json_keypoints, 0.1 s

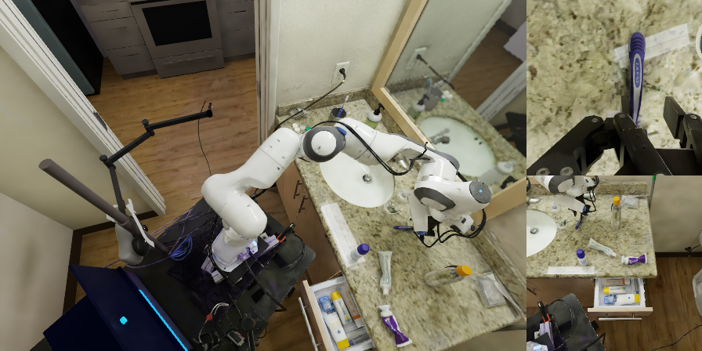R 514 493 46, -7 7 -99, -60 79 10, 37. Camera 296 -186 996, -35 39 -85, 74 67 0
{"arm": {"points": [522.8, 484.2, 165.8, 531.7, 470.2, 43.6, 497.0, 515.5, 49.3]}}

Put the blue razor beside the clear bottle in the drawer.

{"arm": {"points": [528.6, 485.7, 148.8, 540.1, 470.4, 26.9, 504.5, 515.9, 31.6]}}
